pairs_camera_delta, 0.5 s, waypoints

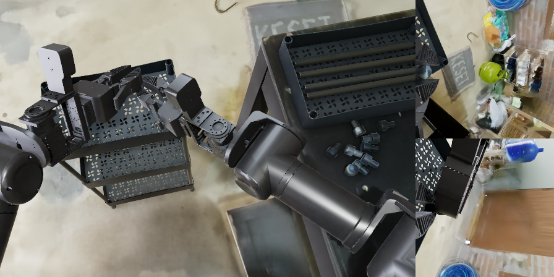R -138 -111 830, -73 -48 49, 65 -71 26, 10. L -154 -131 801, 47 -53 70, 88 24 -41, 19. Camera 1467, 0 -35 -94

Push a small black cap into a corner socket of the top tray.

R: position x=+0 y=+1 z=-2 rotation rx=+0.1 ry=-0.1 rz=-0.3 grip=+16 | L: position x=-1 y=-2 z=-1 rotation rx=+0.3 ry=-0.2 rz=-0.2 grip=-19
